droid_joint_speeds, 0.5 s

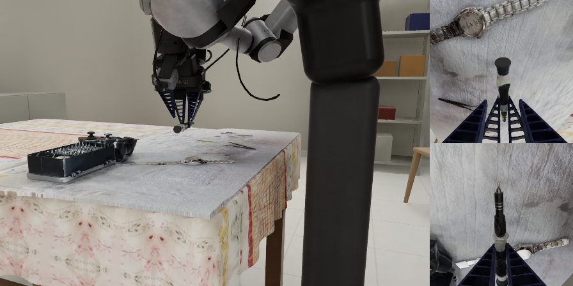R joints -52 -18 46 -94 -50 94 56, 310 42 77, -3 17 -98, -99 -17 0, 14. L joints -35 41 -33 -120 57 93 -70, 303 78 105, 4 -26 -96, 99 17 0, 41. Camera -90 860 196, 36 -92 -18, -93 -37 0

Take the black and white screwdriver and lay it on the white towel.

[0.00, 0.00, 0.00, 0.00, 0.00, 0.00, 0.00, 1.00, 0.02, -0.04, -0.13, 0.13, -0.10, -0.15, 0.04, 0.61]
